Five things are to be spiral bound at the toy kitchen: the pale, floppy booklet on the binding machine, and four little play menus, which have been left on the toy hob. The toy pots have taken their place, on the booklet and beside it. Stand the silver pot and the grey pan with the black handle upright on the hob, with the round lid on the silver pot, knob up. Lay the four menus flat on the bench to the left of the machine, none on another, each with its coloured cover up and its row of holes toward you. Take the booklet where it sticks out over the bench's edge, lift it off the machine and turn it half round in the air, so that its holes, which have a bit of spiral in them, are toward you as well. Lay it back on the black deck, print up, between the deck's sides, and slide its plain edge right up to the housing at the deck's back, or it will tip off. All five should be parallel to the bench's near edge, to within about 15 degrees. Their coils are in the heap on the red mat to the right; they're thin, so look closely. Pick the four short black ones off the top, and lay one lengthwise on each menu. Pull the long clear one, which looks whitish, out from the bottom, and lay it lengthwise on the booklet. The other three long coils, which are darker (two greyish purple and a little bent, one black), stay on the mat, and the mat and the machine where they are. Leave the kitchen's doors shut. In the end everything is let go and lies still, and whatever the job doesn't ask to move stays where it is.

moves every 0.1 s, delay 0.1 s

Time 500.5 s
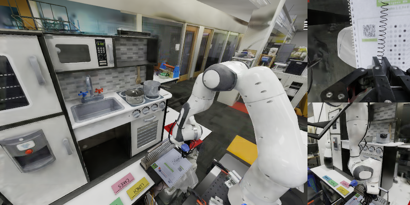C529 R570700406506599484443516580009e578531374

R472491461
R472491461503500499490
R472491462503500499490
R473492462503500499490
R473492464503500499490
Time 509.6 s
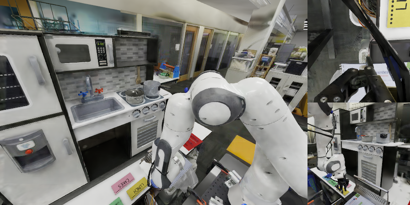C529 R522702369504600509439496579030e547536335

R534485527499498501500
R533485528499498501500
R533486529499498501500
R532486529
R531486529499497500500
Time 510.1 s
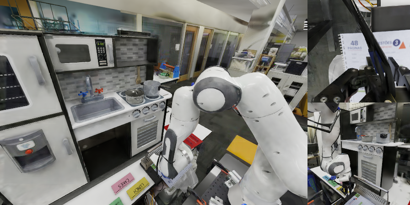C529 R537700380505599510440495580030e552534346

R531486530499497501500
R530486530500497501500
R524488525500497501500
R524488525499497501500
R525488527499497501500
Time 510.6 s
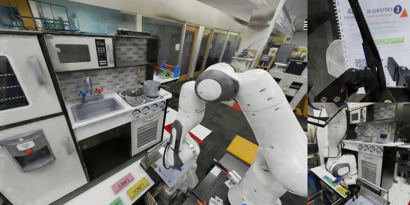C529 R550697391506599511442494581030e559532355

R529487531500497500500
R525488527500496500500
R526488528500496501500
R526488528500496501500
R530488532500497501500
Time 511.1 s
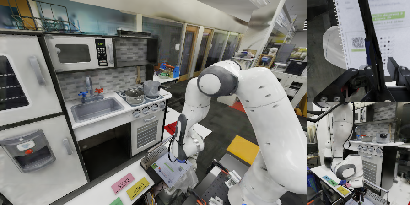C529 R560695401506599512442493581030e566530362

R526489528500497501500
R526489529500497501500
R527489531501496501500
R529488534501496501500
R524490530501496501500
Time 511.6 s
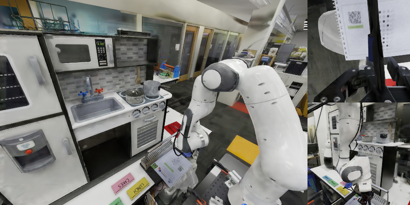C529 R572693411506599514443492582030e574529369

R524490533501497501500
R523491536501497501500
R525491540501497501500
R521492535500496500500
R521494538500496500500
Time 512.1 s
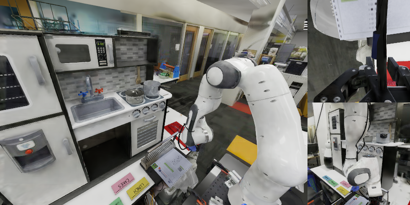C529 R583691421505599516444489582030e583528374

R520495540499496500500
R520497544499496500500
R518498538498496500500
R515502541498496499500
R512505544498496499500
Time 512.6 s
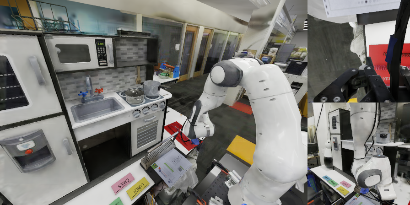C529 R590689434505598519445487582030e589528377

R511507550499496499500
R509508543499496499500
R508509545499496498500
R507510548498495498500
R505510553498495498500
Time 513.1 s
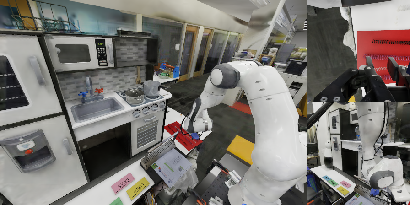C529 R594689448505598520445486582030e592532381

R505509546498495498500
R505510547499495498500
R505511549499495498500
R504512553499495498500
R504511546498495498500
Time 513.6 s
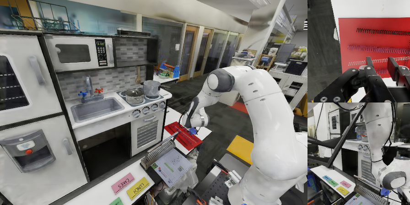C529 R594691464505598521444486581030e592539385

R504512548499495498500
R504512550499495497500
R504513554499495497500
R504512547499495497500
R503513548499495497500
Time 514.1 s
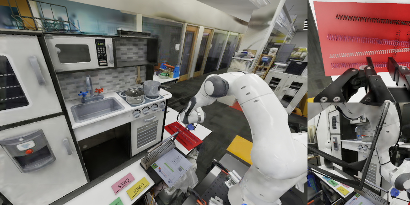C529 R594694479506597522443485581030e593547390

R504514550499495497500
R503515554499495497500
R504513548499496497500
R505518547500495497500
R505523548500495497500
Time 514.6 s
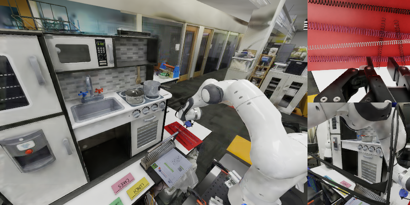C529 R594697492506597523442485580030e593557393

R504527549500495497500
R505524544500495497500
R506527531500496497500
R506527518499496497500
R506526510499496497500
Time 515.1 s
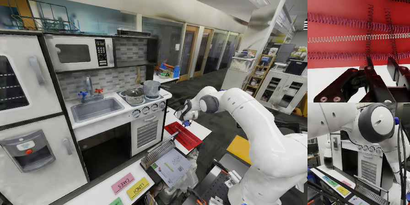C529 R594705505507597524441485579030e595574396

R506522506499497498500
R506517506499497498500
R506512506499497498500
R506510506500497498500
R505509506500497498500
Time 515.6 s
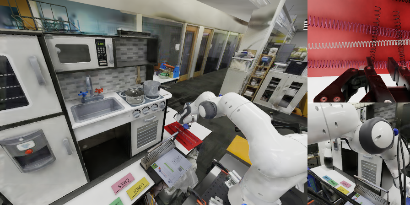C529 R594713505507597523440485579030e596582396

R505509506500497498500
R506509506500498498500
R506506506
R506504507
R506501507
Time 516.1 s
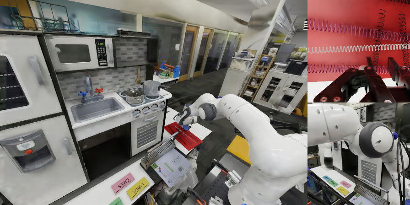C529 R594716504507597523440486578030e596585396

R505500507
R505499507
R505499507
R505500505
R504501503
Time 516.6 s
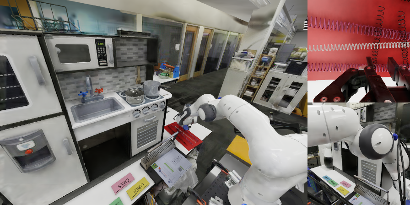C529 R595716506507597524439485578030e597586396

R503501501
hold
hold
hold
hold
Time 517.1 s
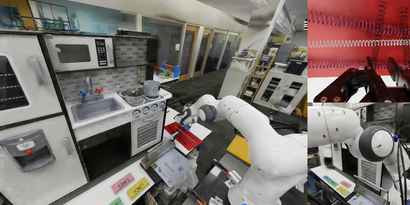C529 R596717506508597524438486577030e598587396

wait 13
R500501499
R500503499
R500505499
R500507500
R501508500500501500500
R501508502
R500508503
R500508505
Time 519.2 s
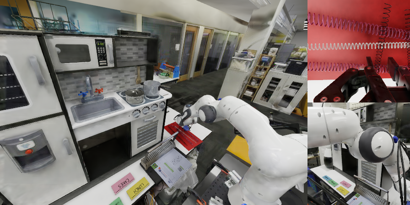C529 R596718505509597523438487578030e598588396

R501508506
R501508507
R502508507
R502509507
R502509507
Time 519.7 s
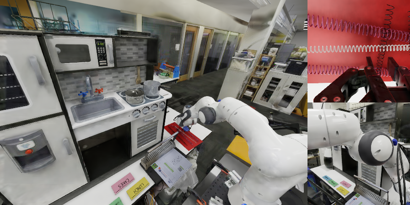C529 R596721505509597522438488578030e598591396

R502509507
R501507507
R501505507
R500503506
R500502506
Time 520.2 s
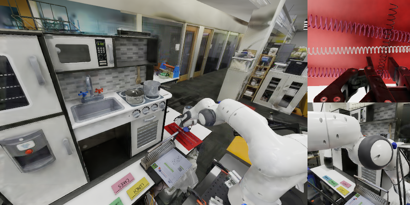C529 R597723505509597522438488578030e599594395

R501501505
R501501505
R501502504
R500502503
R500502502
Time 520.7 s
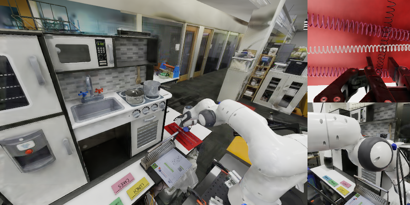C529 R597723506509597523439487578030e599595395

hold
hold
hold
hold
hold
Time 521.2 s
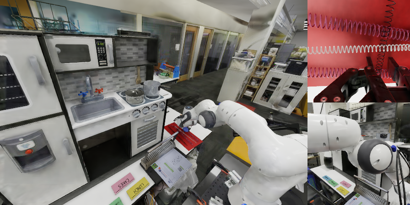C529 R597723507509597523439487578030e599596395

R500499499500501500470
R500499499500501500470
R500499499500501500472
R500499499499500500482
R499499499499500500490
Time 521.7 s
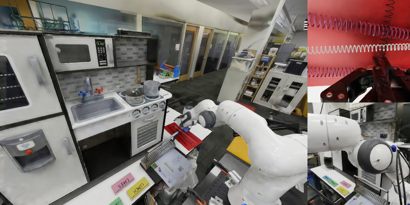C529 R597723507509597523439487578009e599596395

R499499499500500500490
R499499499500500500490
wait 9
R501481496
R501462493
R503447475498500499490
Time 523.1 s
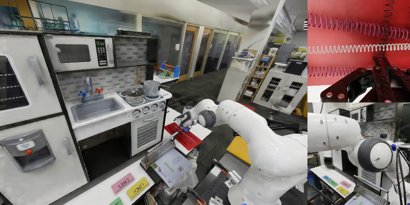C529 R597722507509597524439487578009e598593395

R504440455495500498490
R505448442494499498490
R506461432492498498490
R509475428492498498490
R508479434494497498490
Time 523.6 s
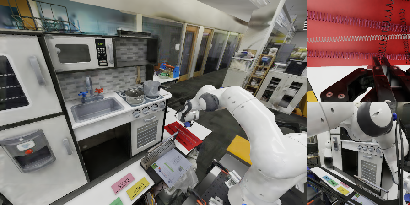C529 R598704497511597520441491580009e593567395

R506478441496497498490
R503477445496496499490
R501476448497496499490
R500477449497496499490
R499477451498496499490
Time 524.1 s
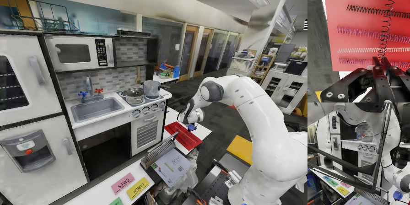C529 R600698476514598513441497581009e589550390

R497478452498496500490
R495479453498496500490
R493479454498496500490
R490480456499496500490
R486481457500496500490
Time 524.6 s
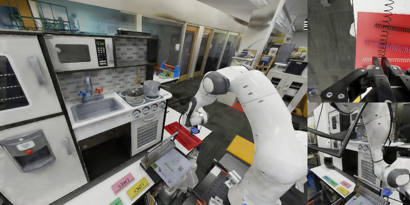C529 R600692458515598509441502581009e587539383

R484481458500497500490
R480483459
R477483461500498501490
R475484463
R473486465500498501490
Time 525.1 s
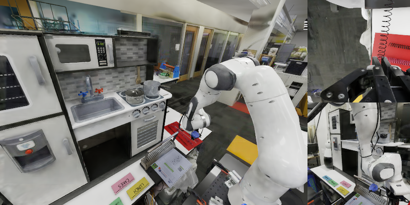C529 R595687438516598506439505579009e582529374

R470487467
R468489469
R465491471501498501490
R463492473
R462493475
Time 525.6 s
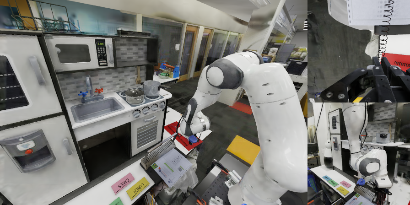C529 R585684423516599504439507579009e577523365

R461494476501498501490
R460495477
R459495477
R458496477
R457496477
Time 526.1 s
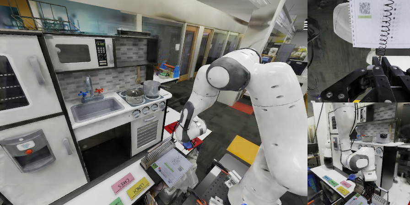C529 R572683410517599503438508578009e571520356

R457497477501498501490
R457497476
R457497476
R456497475
R456498475500498501490
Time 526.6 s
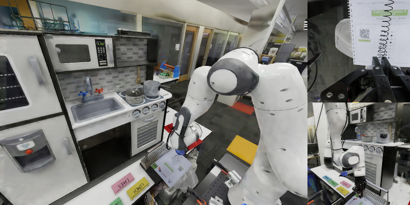C529 R560683399517599505438507578009e566520348

R455498474
R455498474
R453499474
R451499475500498501490
R449500475
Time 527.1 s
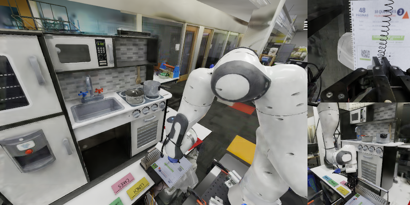C529 R546683386517598505437507577009e561519337

R447501476501498501490
R447502477
R447504478501498501490
R446507480
R444510483502498501490
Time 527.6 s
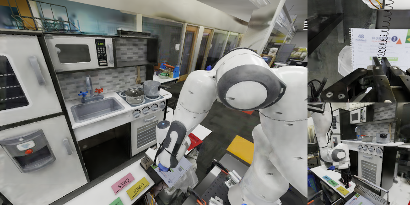C529 R531682374515599506436505577009e558520328

R443512484
R441515488
R439518492502498500490
R438519495
R437521499
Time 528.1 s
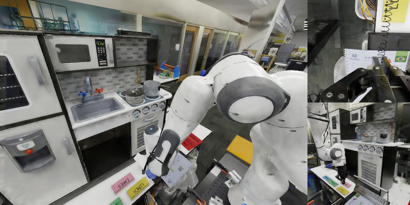C529 R516684367514599508435503576009e553524322

R437523501
R436524503502499499490
R436526505
R436527506
R436528508
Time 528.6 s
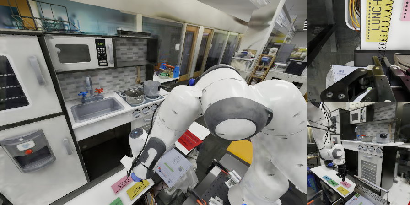C529 R498688367515598509436502577009e547533320

R446525508
R447526508502498499490
R446528509
R442529511
R450526511
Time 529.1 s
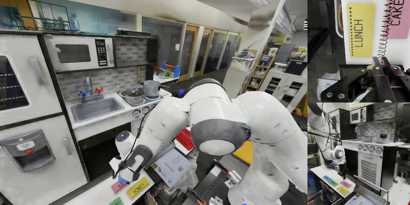C529 R483694368515598511436502577009e540544319

R451531512502498499490
R452535512
R449539512
R456536511
R469541509502499500490
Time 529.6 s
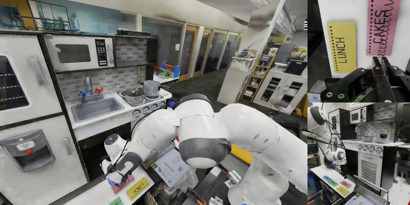C529 R470700370516598512436501577009e536556321

R482542506
R489541503
R491537502
R490532501
R489527501
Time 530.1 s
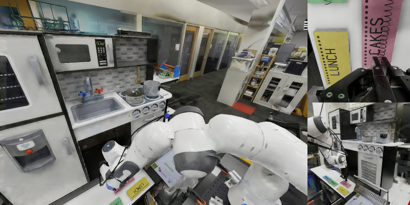C529 R467712372517598514436501577009e534569322

R488524501
R487521500
R488520500499498502490
R489519499499498502490
R490520499499498502490
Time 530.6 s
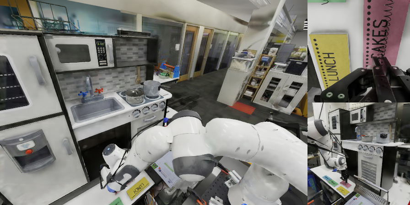C529 R468717372518597514436501577009e533574322

R490519499499498503490
R489516500499499503490
R488514500499499503490
R488512500499499503490
R487511499499499503490
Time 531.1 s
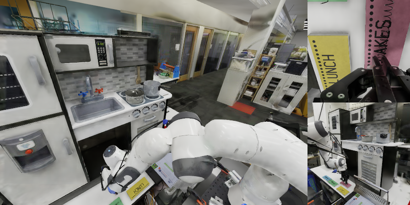C529 R469719372519597515436501577009e533575322

R488511499499498503490
R489510500
R491506501
R493502502
R496499501
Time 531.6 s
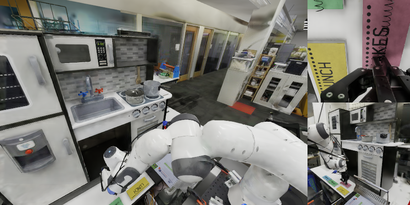C529 R466722371516598513436500577009e533578324

R498498500
hold
R502499499
R503499500
R503499500
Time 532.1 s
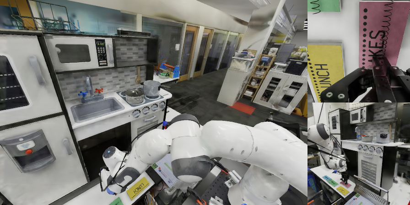C529 R465722372515598514435499576009e533579324

R503499500
R503499500
R503499500
R503499500
R503499500
R502499500
R501499500
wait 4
R501498500500500499514
R501498500500500499514
R505479499499500499514
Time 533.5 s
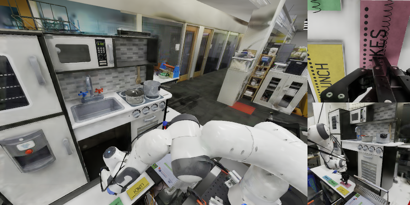C529 R466723372516598514435500576013e533578324

R509461498499500499507
R525452496499499500500
R541450492499497500500
R552460489499496500500
R558469487499496500500
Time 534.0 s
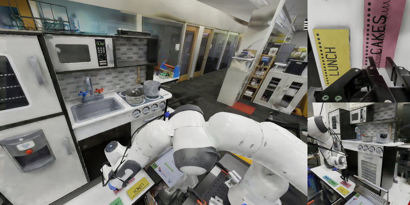C529 R470712372515598513434500575023e534566323

R558476487500496501500
R556480489500497502500
R554482489499497502500
R552483490499497502500
R550483492499497502500
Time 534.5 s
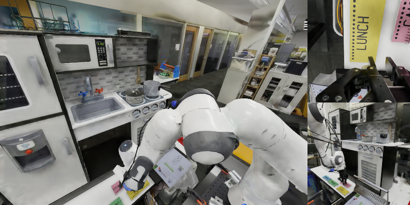C529 R490705368516598514431501572023e538550319

R549483493499497503500
R547483494499498503500
R547483498499498503500
R546483502498499503500
R544484505498499503500
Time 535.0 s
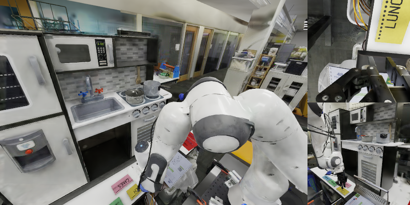C529 R509702366516598515428501569023e542540320

R542484512498499504500
R540484518498500504500
R539484522498500503500
R536484526498500503500
R533484529498500503500
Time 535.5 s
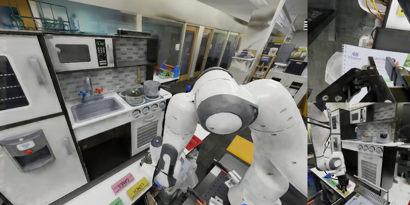C529 R526699370515598514426502568023e546534326

R531484531498500503500
R530485533498500503500
R529485535499500503500
R528486536499500503500
R527486536499499503500
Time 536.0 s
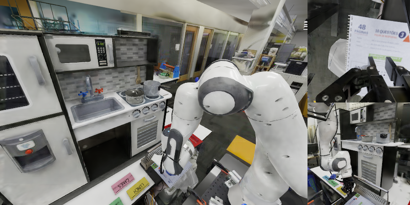C529 R540695381515598511426503568023e552529337

R527486537499499503500
R527487538500499503500
R527487538500499503500
R528487539500499503500
R528487539500499503500
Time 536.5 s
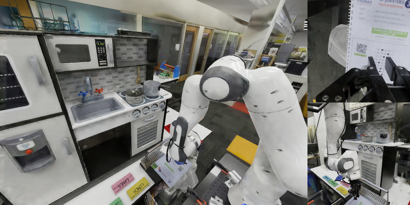C529 R554691394513599509426504567023e561525349

R528487540501499503500
R528487540501499503500
R528487540501499503500
R529487541501499503500
R529488542502499503500
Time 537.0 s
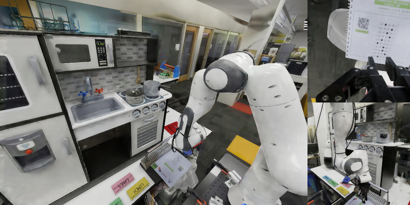C529 R567687406512599508426503567023e570523358

R528488542502499503500
R527489544502499503500
R526490546502498503500
R526491547502498503500
R525492548502498503500
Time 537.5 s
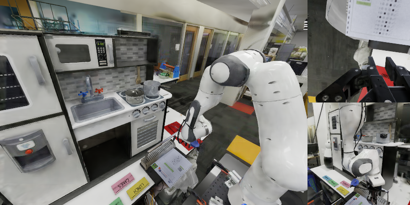C529 R579684419509599509425501566023e581521365

R524493550501499502500
R522494550501499502500
R517498553500498502500
R512502555
R509506556500498502500
